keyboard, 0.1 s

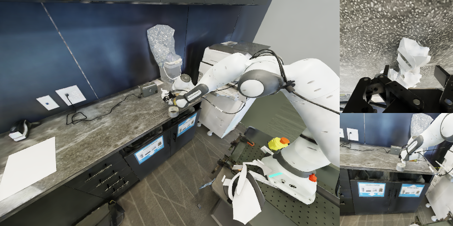R -12 602 787, -32 84 44, -81 0 -59, 85. Camera 637, 0 70 71, 100 0 0

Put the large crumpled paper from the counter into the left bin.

> a1 f2 w1 x1
